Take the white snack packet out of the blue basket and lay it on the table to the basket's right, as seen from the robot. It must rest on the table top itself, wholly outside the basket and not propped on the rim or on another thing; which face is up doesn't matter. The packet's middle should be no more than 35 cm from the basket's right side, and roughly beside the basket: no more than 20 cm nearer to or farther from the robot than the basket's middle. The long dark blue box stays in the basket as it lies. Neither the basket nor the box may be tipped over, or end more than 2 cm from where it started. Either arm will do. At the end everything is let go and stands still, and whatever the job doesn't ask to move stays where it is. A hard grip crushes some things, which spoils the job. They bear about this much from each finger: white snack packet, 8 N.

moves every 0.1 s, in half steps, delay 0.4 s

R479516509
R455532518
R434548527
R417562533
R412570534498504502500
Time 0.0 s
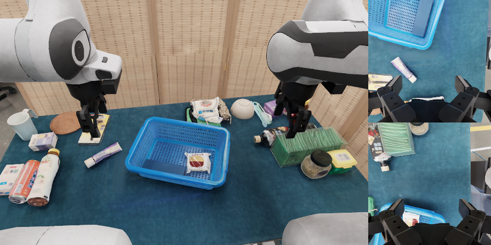C544 R568612362501600499504499400085e573526245 L443607359499600504505504400085e448527238

R432560527
R434558527
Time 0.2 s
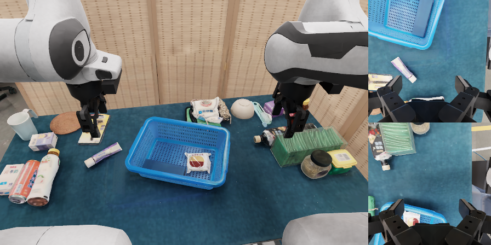C544 R564613363501600500505500400085e572525246 L443607359499600504505504400085e448527238

R431558529
R421560533
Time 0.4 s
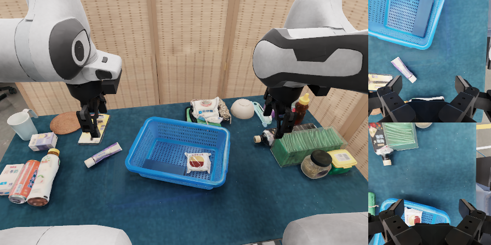C544 R558617366501600500505500400085e572524250 L443607359499600504505504400085e448527238

R431550529
R427552530500504502500
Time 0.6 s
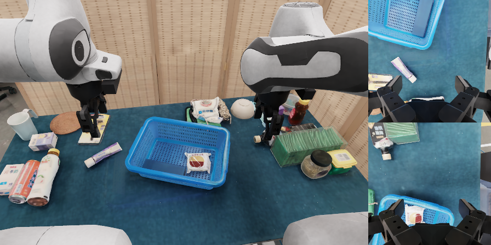C544 R554621367501600499505499400085e572522254 L443607359499600504505504400085e448527238

R424552534
R416558537
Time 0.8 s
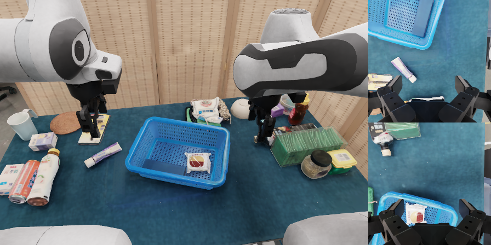C544 R550625369501600500504500400085e571521258 L443607359499600504505504400085e448527238

R429550530
R429556530
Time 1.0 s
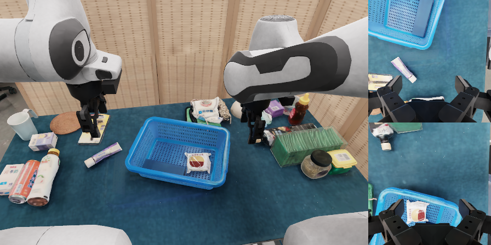C544 R546628371501600500504500400085e570520263 L443607359499600504505504400085e448527238

R427560532498506502500
R422566535498506502500
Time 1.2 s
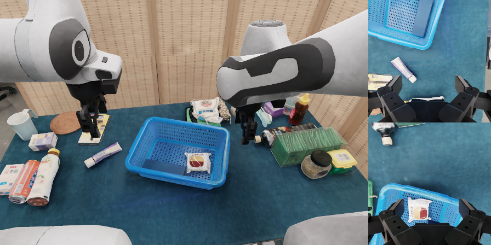C544 R541631373501600501504501400085e569519267 L443607359499600504505504400085e448527238

R433556529
R437564529
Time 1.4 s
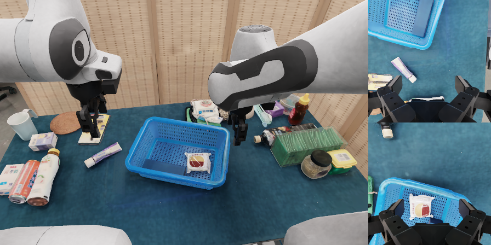C544 R536634374501600501504500400085e568518272 L443607359499600504505504400085e448527238

R439572530
R437580531
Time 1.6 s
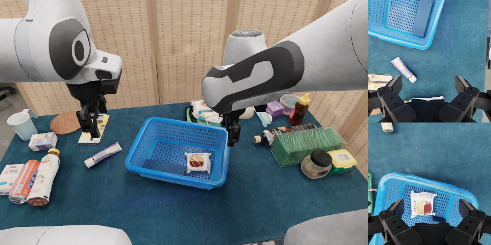C544 R532638376501600501503501400085e567518277 L443607359499600504505504400085e448527238

R446570525
R450578523
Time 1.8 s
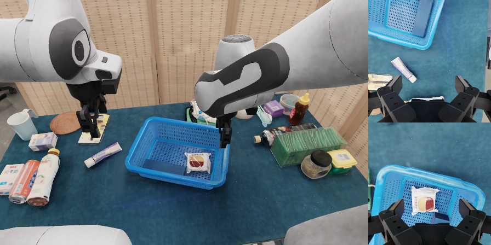C544 R527642378500600500502500400085e566518283 L443607359499600504505504400085e448527238

R452584523
R454588524500504500500
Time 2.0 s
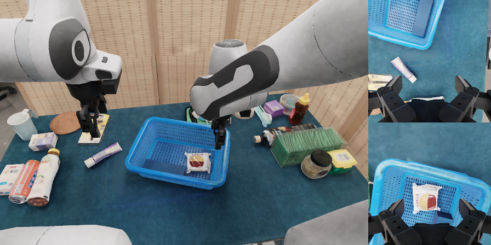C544 R524646380500600500502500400085e564519288 L443607359499600504505504400085e448527238

R459578518
R465574515
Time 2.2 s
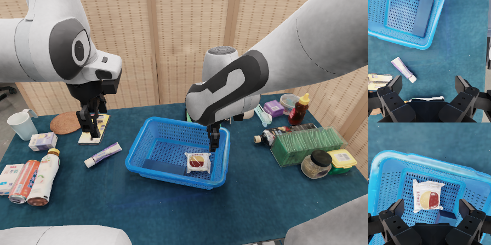C544 R520652381500600500502500400085e563520296 L443607359499600504505504400085e448527238

R474566512
R480558511
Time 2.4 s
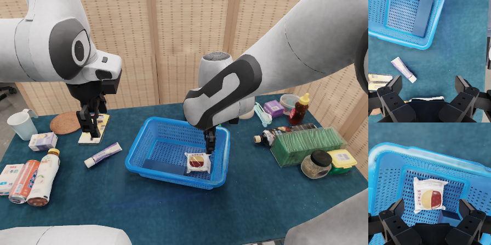C544 R518656382500600500502500400085e562521300 L443607359499600504505504400085e448527238

R484550510
R487544508
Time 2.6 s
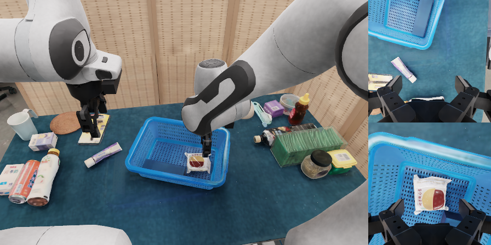C544 R516662383500600500501500400085e561523306 L443607359499600504505504400085e448527238

R489538508
R489534508
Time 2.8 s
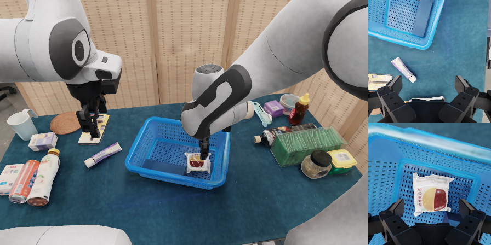C544 R515665383500600499501499400085e560524309 L443607359499600504505504400085e448527238

R491532509
R491532507
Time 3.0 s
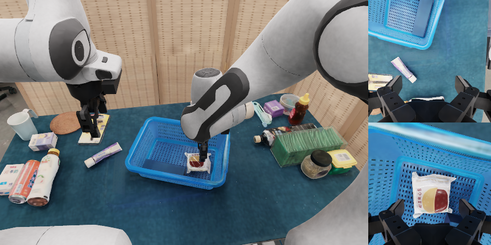C544 R515667383500600499501499400085e560525311 L443607359499600504505504400085e448527238

R491532507
R491526507
